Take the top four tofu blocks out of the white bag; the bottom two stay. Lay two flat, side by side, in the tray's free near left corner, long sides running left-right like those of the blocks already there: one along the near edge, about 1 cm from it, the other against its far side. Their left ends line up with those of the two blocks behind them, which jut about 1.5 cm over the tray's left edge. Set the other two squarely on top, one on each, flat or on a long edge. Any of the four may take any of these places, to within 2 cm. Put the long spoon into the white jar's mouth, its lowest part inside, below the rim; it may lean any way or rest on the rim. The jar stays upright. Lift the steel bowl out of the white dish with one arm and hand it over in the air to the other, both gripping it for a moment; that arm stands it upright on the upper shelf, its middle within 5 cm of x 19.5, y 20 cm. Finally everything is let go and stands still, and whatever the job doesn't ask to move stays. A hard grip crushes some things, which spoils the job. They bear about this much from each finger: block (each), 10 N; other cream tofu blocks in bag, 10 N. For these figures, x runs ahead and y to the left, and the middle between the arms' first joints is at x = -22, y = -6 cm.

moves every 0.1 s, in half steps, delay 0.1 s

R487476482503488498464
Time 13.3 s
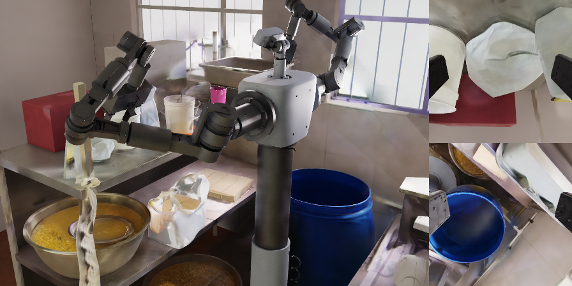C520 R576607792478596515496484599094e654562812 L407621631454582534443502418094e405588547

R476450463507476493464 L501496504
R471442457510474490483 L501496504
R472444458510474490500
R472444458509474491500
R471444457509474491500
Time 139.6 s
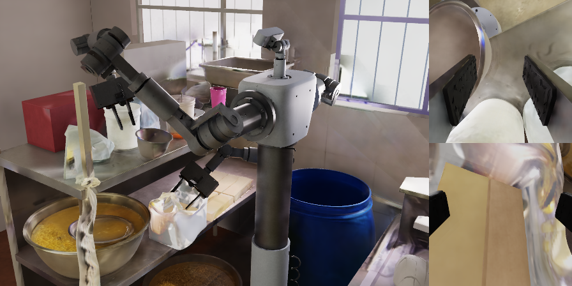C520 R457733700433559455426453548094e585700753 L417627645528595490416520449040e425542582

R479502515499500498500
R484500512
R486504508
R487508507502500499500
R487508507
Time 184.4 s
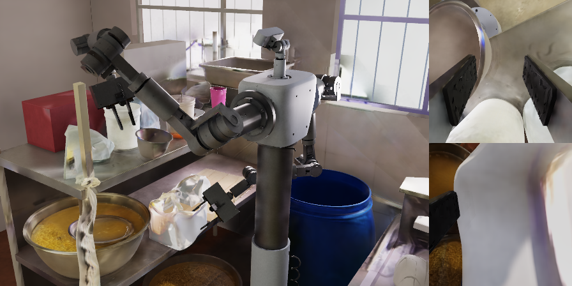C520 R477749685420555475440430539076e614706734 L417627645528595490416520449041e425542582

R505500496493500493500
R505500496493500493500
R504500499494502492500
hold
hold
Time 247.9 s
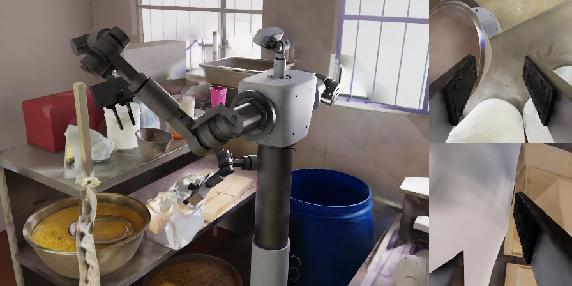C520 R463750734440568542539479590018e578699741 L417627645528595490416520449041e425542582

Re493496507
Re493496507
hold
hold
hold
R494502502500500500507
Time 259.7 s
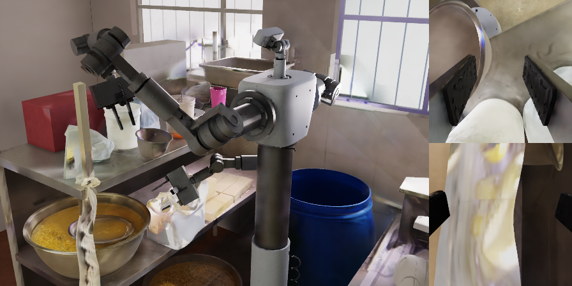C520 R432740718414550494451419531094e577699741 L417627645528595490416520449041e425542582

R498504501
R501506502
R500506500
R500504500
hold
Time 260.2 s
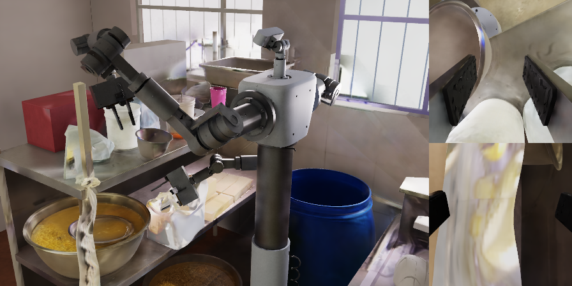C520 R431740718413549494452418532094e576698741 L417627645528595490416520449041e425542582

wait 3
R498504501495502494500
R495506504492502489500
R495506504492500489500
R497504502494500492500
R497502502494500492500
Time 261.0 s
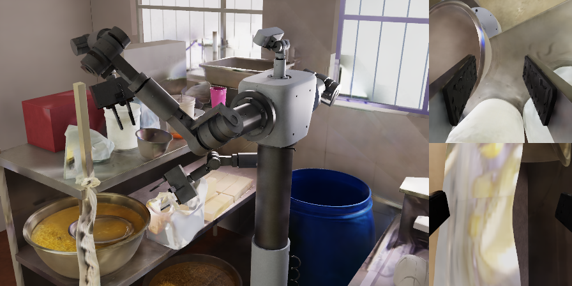C520 R430741719417555492447424536094e573697743 L417627645528595490416520449041e425542582

R497504502495500489500
R497504502496500491500
R497504502494500492500
R498504504494500492500
R498504504497500492500
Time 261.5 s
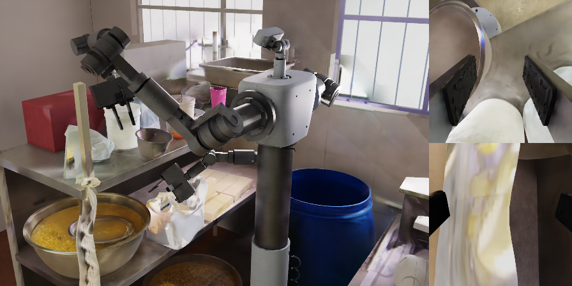C520 R429741719421561489441431540094e569694745 L417627645528595490416520449041e425542582

hold
R498502501496500495500e487490517
R498504501495500494500e484488519
R498504504497500492500
R500504503497500492500
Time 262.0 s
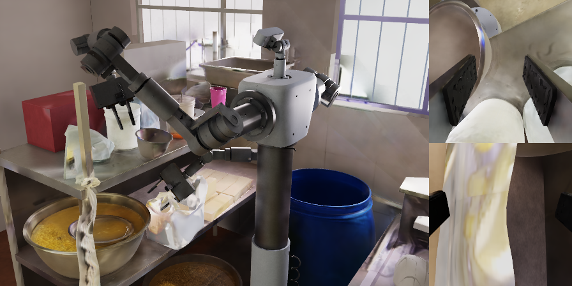C520 R428742719425565487437436543094e565692748 L417627645528595490416520449041e425542582

R497504502495498494500
R497506502495498494500
R500504503498500494500
hold
hold
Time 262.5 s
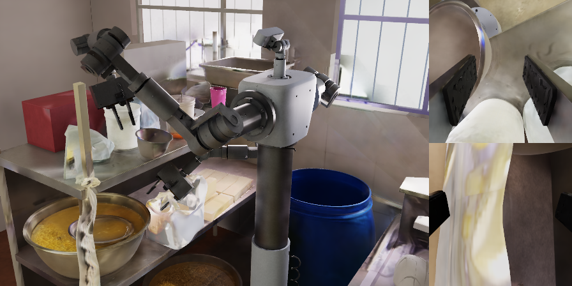C520 R428743720429568484433441546094e561690749 L417627645528595490416520449041e425542582

hold
hold
R498504501498498494500
R497506502496498491500
R498506504497500492500
R500506503497500492500
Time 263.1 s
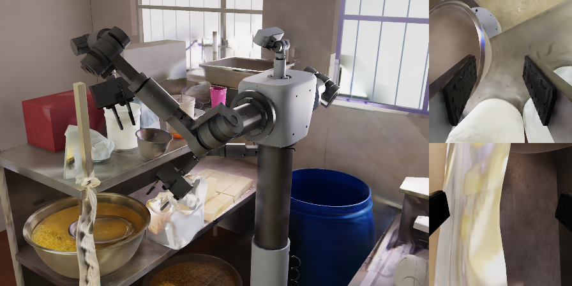C520 R427744720432571482431445547094e559688750 L417627645528595490416520449041e425542582

R498504504495498494500
R498504504496498495500
R498504501498498494500
R498506501498498494500e482484513
R500506503498500494500e483484515
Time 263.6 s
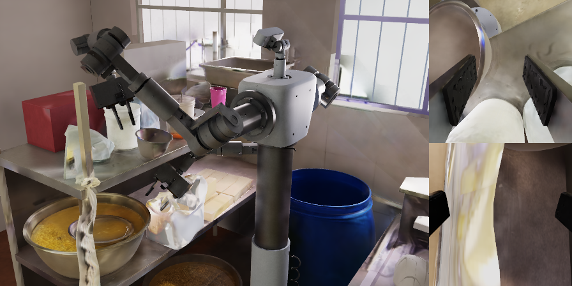C520 R426745720437574478427452549094e555684751 L417627645528595490416520449041e425542582

R499504506498500494500
R500506503498498494500
R498506501497498492500
R500506503497498492500
hold
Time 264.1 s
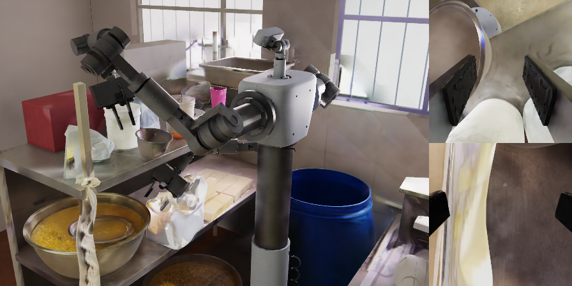C520 R426746720441577476425459551094e551681752 L417627645528595490416520449041e425542582

hold
hold
hold
R504500499
R506498498
R506500495
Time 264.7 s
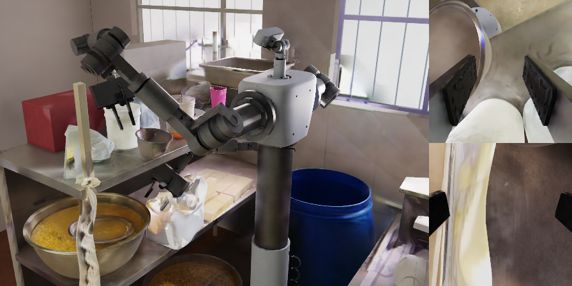C520 R426746721442578475424459550094e550680752 L417627645528595490416520449041e425542582

R507500490
R503500488
R499502486
R498502487
R498500487
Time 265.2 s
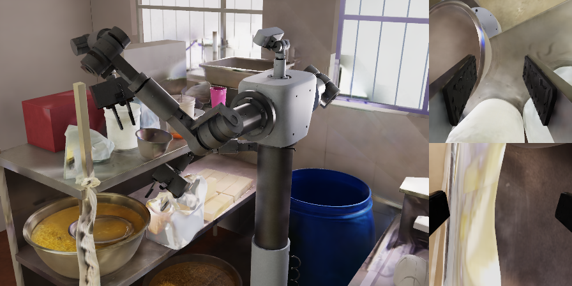C520 R427746719442578476424458549094e551681752 L417627645528595490416520449041e425542582

R498500487e495494506
R499500491e495494511
R500500493
R500502493
R498500494
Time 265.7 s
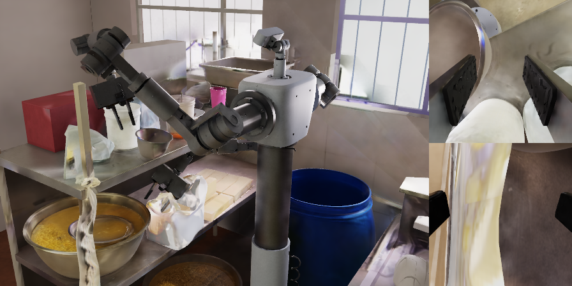C520 R426746717442578476424459549094e550680752 L417627645528595490416520449041e425542582

R500500493
R500502493
R500500493
R498500494
R498502494e496494508
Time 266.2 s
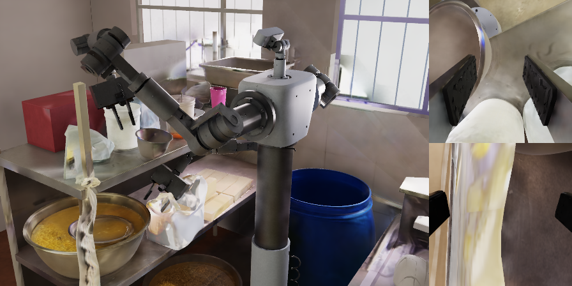C520 R426746715442578476424458549094e549680751 L417627645528595490416520449041e425542582

R500500493e495494511
R499498496
R500500500500500500500
R500500500500500500500
R502502496
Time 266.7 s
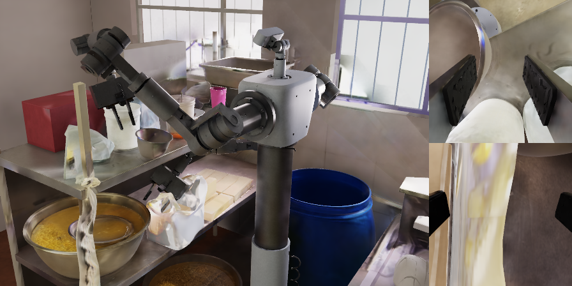C520 R426746715442578476424459549094e549679751 L417627645528595490416520449041e425542582

hold
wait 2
R501496494498498504500e506508498
R506482481494492512500e527526493
R510466473490486520500e548544485
R517460483489486525500e565554480
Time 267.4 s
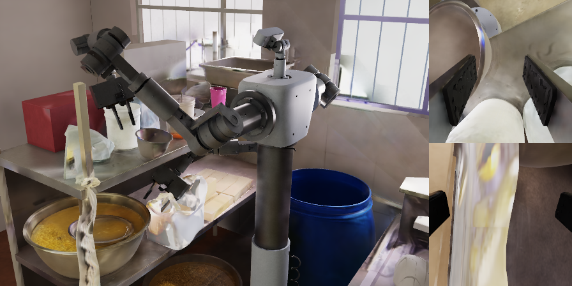C520 R426743711439573471424455547094e553683750 L417627645528595490416520449041e425542582

R520458500491490529500e572554480
R521464512497494527500e565546480
R517478513500496517500e542528487
R509494506e515510494
R504504502
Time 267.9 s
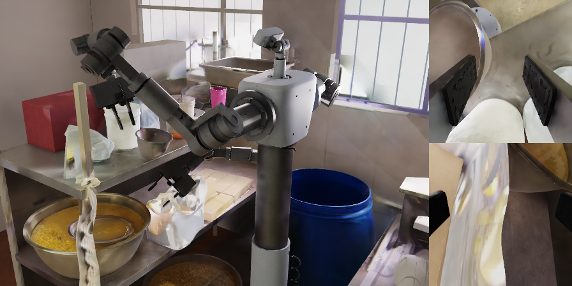C520 R431735712428558463431442543094e567694746 L417627645528595490416520449041e425542582

hold
hold
hold
R509500491499500498490
R518502484496500495490
R521504485495500496500
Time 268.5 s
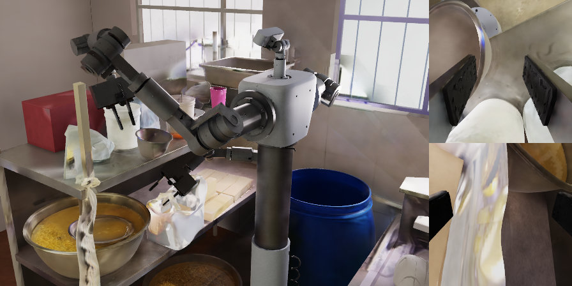C520 R432734711428558462431442543087e568694745 L417627645528595490416520449041e425542582

R521502485496500498500
R521504485496500495500
R519504486
R516502488498498497500
R515502489e508502511
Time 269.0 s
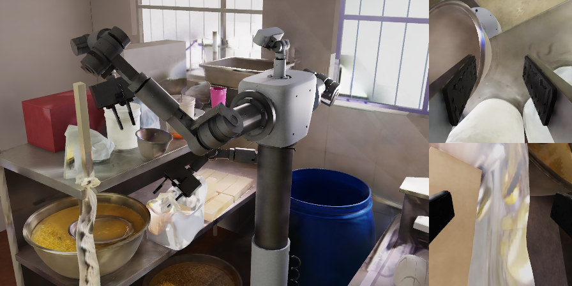C520 R438735706431560460428447545086e571696744 L417627645528595490416520449041e425542582

R513502491497500500500
R511504492497500500500
R510500493499500498500
R510502493
R508500494498500497500
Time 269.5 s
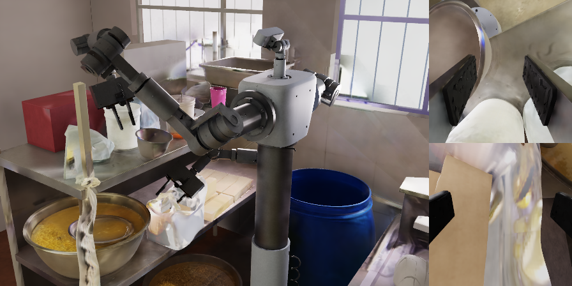C520 R440735704431559459428448545086e573697744 L417627645528595490416520449041e425542582

R508500494
R508502494
R506502495
R505500496499500498500
R505502496
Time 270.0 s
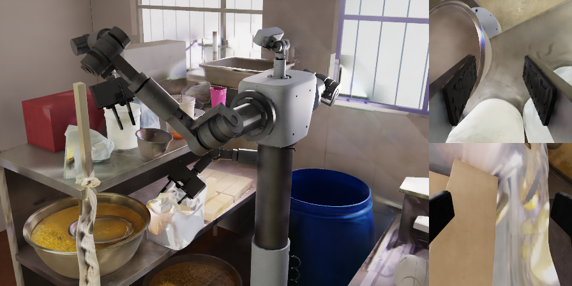C520 R442735703432560458427450546086e574698744 L417627645528595490416520449041e425542582

R505502496
R505500496
R505500496497500500500e503500510
R505500496e501498512
R503500498
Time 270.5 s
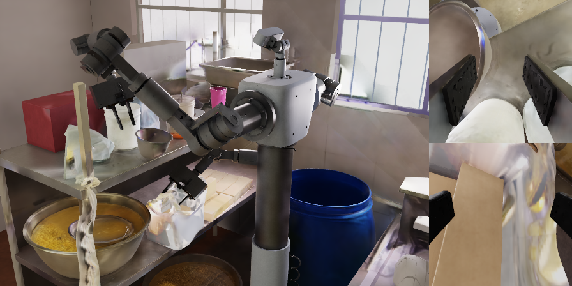C520 R444736701433560457426451547086e575698744 L417627645528595490416520449041e425542582

R503502498
R503500498
R503500498499500498500
R503500498
R503500498
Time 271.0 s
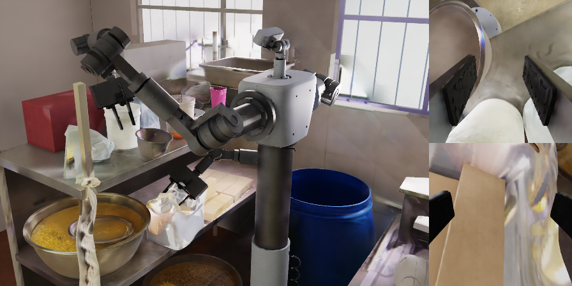C520 R445736701433560457426451547086e576698745 L417627645528595490416520449041e425542582

R505502496
R503500498
hold
hold
hold
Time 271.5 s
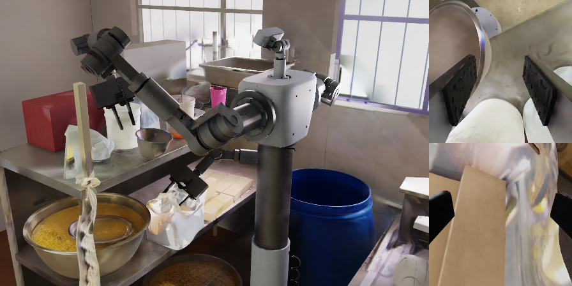C520 R445736701433560457426451547086e574697744 L417627645528595490416520449041e425542582

hold
R499518506493500487500e480492500
R500544507477498465500e445476496
R506542498463498453500e425464492
R505512486467498465500e441470493
R500498490485498486500e475486496
R499496498
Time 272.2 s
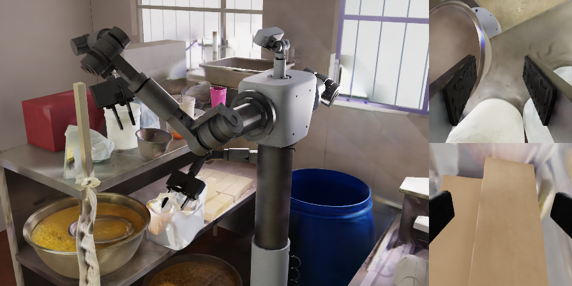C520 R447744700452566442416486553086e564693743 L417627645528595490416520449041e425542582

hold
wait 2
R490510507502504499500e491496484
R477534516503508493500e472488458
R481536511500506490500e467484455
R493514500498502494500e484490477
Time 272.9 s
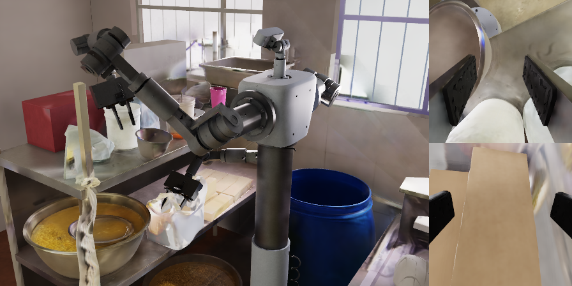C520 R444748703452568444418488555085e561691739 L417627645528595490416520449041e425542582

R498502497
hold
hold
hold
R500508500499500498500e497498502
R499528498497500492500e484488512
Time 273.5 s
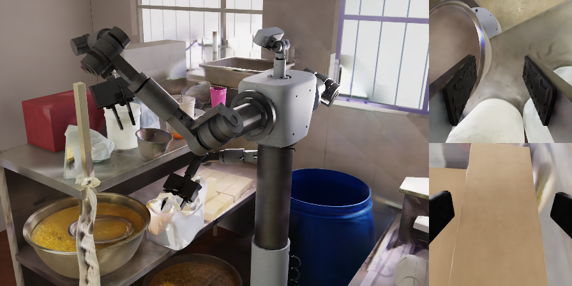C520 R444750702454568443417491556085e558690737 L417627645528595490416520449041e425542582

R499540498495500489500e474480522
R498528501494500492500e479482518
R500510503e490492507
hold
hold
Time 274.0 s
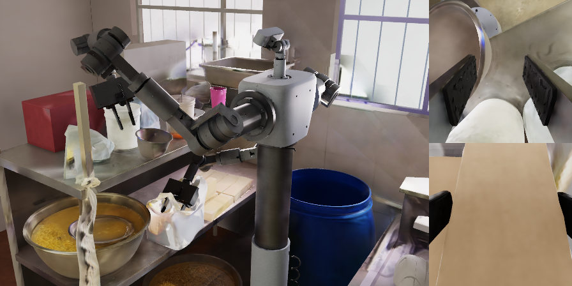C520 R444756701458569440417498556085e554686740 L417627645528595490416520449041e425542582

hold
hold
R500500500500500500488
R497500500500500500488
R498500501500500500495
hold
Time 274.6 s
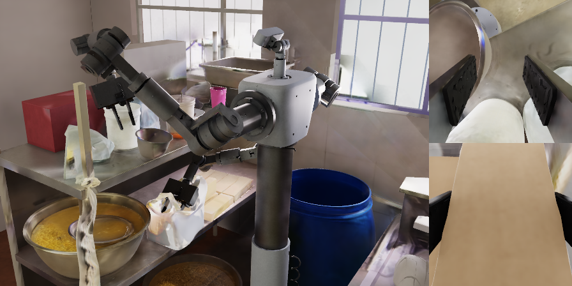C520 R444756702458569440417498556076e554686740 L417627645528595490416520449041e425542582

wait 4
R500496500
R503492500
R504488502
R505484504
R504490502e509504516
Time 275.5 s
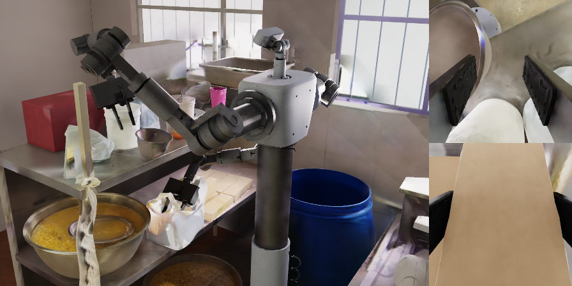C520 R445755702459569441417498556075e555687740 L417627645528595490416520449041e425542582

Re505502514
hold
hold
hold
R498492501
R501488502498500501500
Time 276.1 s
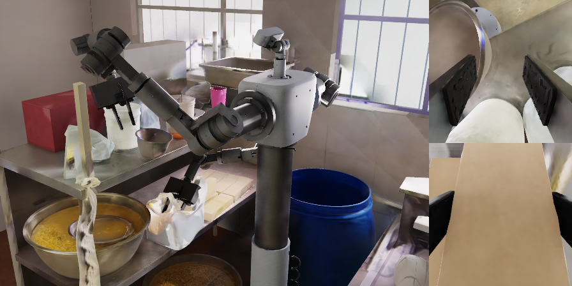C520 R446754702459569441417498556075e556688742 L417627645528595490416520449041e425542582

R504482502497500502500
R504476502495502504500
R503470500495502504500
R504466499495500504500e515506521
R504458499496498508500e519510523
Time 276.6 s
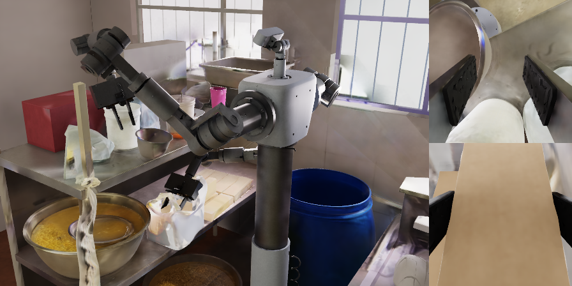C520 R447746702456565438417498556075e560690743 L417627645528595490416520449041e425542582

R503454500497498512500
R503448498497500517500
R505444496499500518500
R505446496500500517500
R505446496500498517500
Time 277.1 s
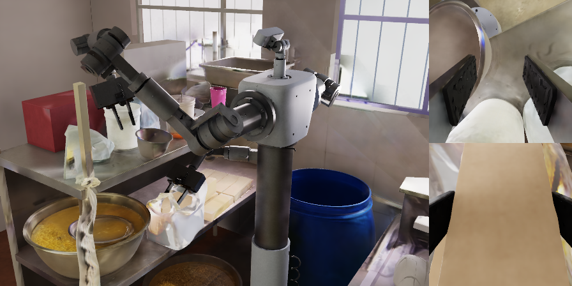C520 R447732702447557437418486556075e566694745 L417627645528595490416520449041e425542582

R505452496500498517500e524512512
R503458498499500516500e524510512
R504478499499500508500
R503496500
hold
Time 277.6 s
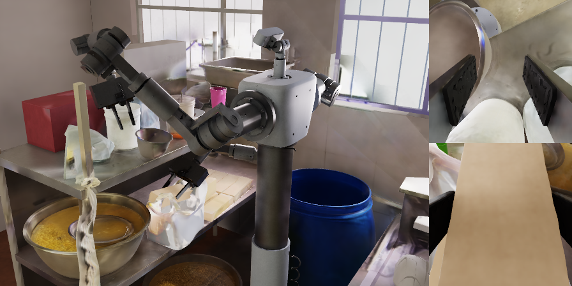C520 R448724701442551436420479556075e571696746 L417627645528595490416520449041e425542582

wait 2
R507498510e504502502
R530498538495502496500e521510502
R560498573489504495500e544522503
R590500600488504494500e562528504
R618504615490504493500e574530506
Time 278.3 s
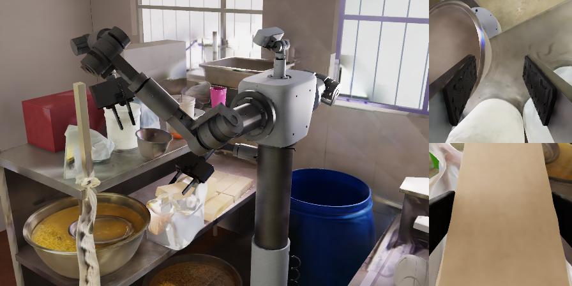C520 R457723712442549434420483558075e578699747 L417627645528595490416520449041e425542582

R636508616494504495500e584530506
R646512606498502494500e585526505
R641512588503500493500e576520506
R616508564505500494500e561514505
R571506537e538508502
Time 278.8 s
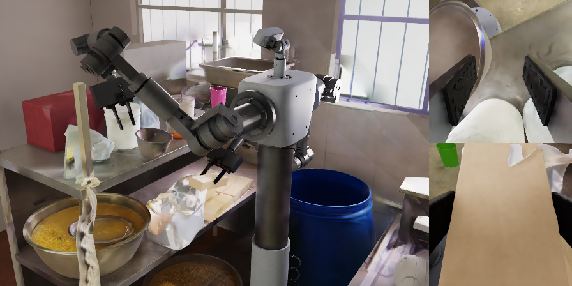C520 R493724740444550434421489560075e597705748 L417627645528595490416520449041e425542582

R527502513e514502499
R506500501
hold
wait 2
R497518507502500496500e491498501
R492560523509498489500e470496500
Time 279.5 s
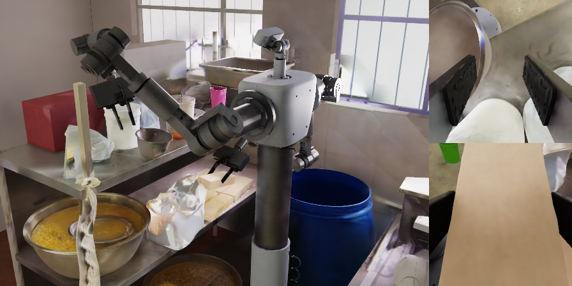C520 R499725743445552435420490560075e600706749 L417627645528595490416520449041e425542582

R490598534516494481500e447490499
R495610531517490475500e438488500
R503594518512488476500e443486500
R506558508507490485500e461490501
R503520500501496494500e484496499
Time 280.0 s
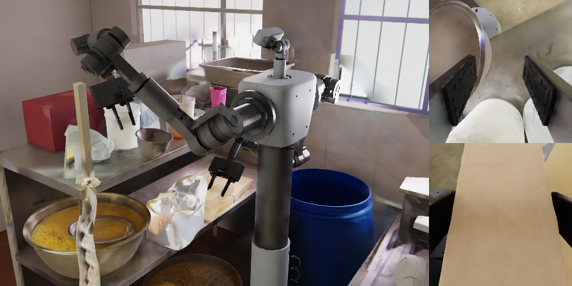C520 R499748750460568439415497552075e589704748 L417627645528595490416520449041e425542582

hold
hold
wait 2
R500510503e498500501
R496528508502500499500e495498504
R496530508e494498502
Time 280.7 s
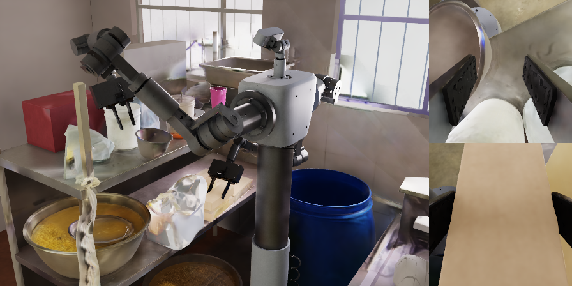C520 R499752750462569438414499551075e587703748 L417627645528595490416520449041e425542582

R498514504e497500500
hold
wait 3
R500502500
R500504500
R500504500
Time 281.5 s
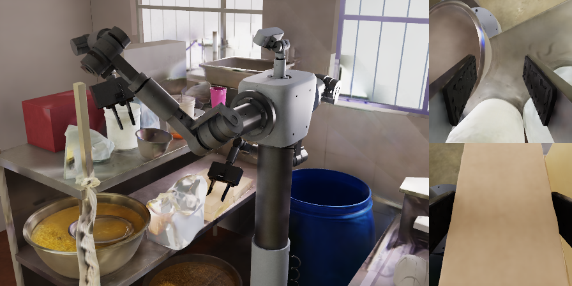C520 R498755751462569439414499551075e586703748 L417627645528595490416520449041e425542582

hold
R500504500
R500504500
R502504499
R502504499
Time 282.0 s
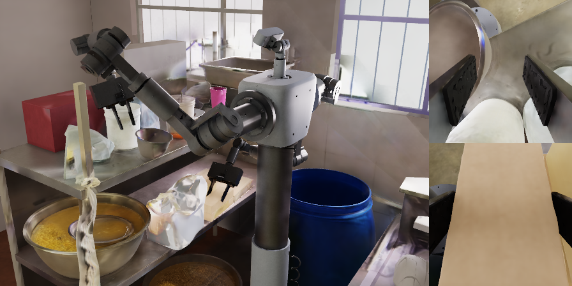C520 R498755751462569439414499551075e586703748 L417627645528595490416520449041e425542582

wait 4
R500500500502500499508
R503500498502498499508
R503494498
R503490500
R503470500
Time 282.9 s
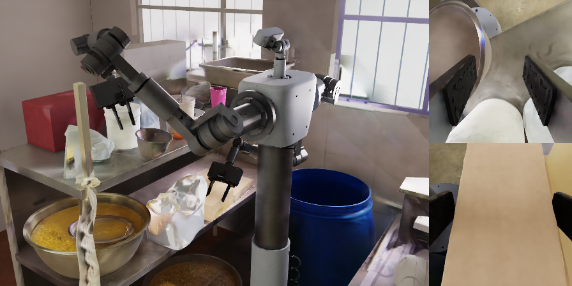C520 R498755751462570439414498550083e587703748 L417627645528595490416520449041e425542582

R503450498
R512452499497500510500
R521460502493500517500
R526466501493500517500
R527466500493500517500
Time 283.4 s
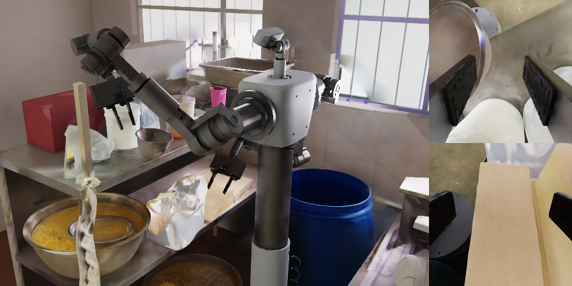C520 R501743751456564437414492550083e589704748 L417627645528595490416520449041e425542582

R516482498494500509500
R504498499
hold
hold
hold
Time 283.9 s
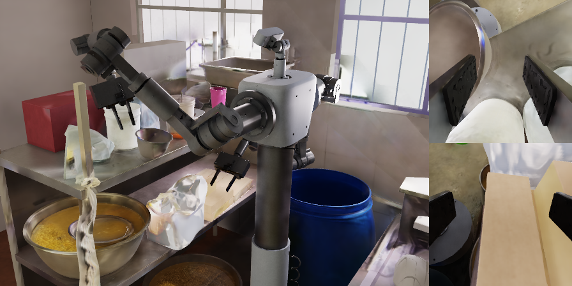C520 R504740751453559435415488551083e593705746 L417627645528595490416520449041e425542582

hold
hold
hold
hold
hold
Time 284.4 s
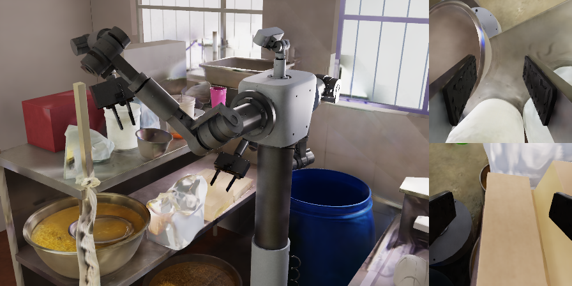C520 R504740751453559435415488551083e593705746 L417627645528595490416520449041e425542582

hold
hold
hold
hold
hold
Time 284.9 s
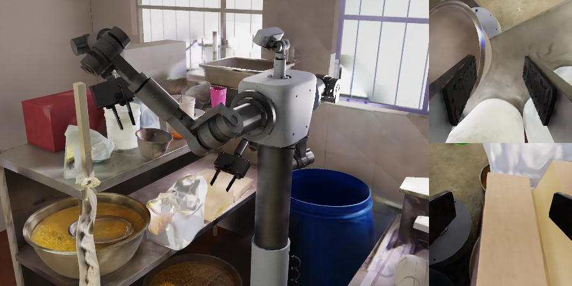C520 R504740751453559435415488551083e593705746 L417627645528595490416520449041e425542582

done
